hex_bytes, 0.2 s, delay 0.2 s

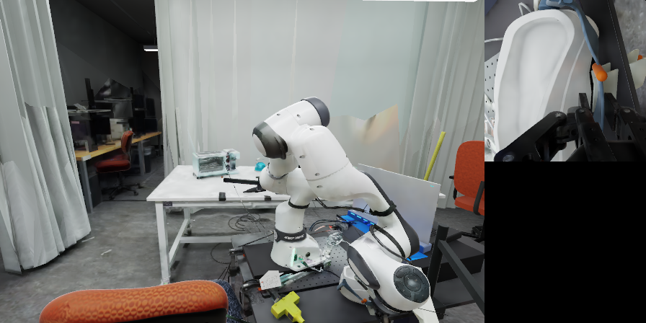R 428 619 639, 21 75 63, -9 65 -75, 22. Camera 665, 0 22 97, 100 0 0

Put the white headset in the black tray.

800800800800800800C2C
